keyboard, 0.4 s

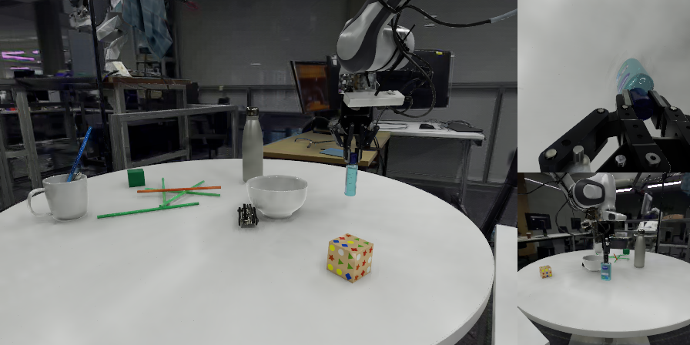R 252 173 845, 2 100 0, -99 3 -12, 23. Camera 302, 0 24 97, 100 0 0

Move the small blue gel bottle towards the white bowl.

> a2 f11 w3 x22
